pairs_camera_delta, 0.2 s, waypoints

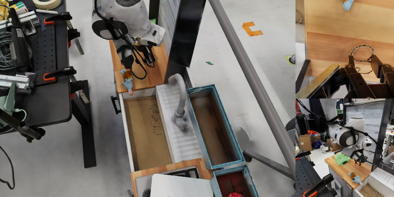R 8 -164 928, 19 35 92, -37 -84 40, 35. Camera 959, 0 -45 -89

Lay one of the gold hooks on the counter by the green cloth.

position x=+3 y=-4 z=+12 rotation rx=-1.5 ry=+0.0 rz=+0.6 grip=-35
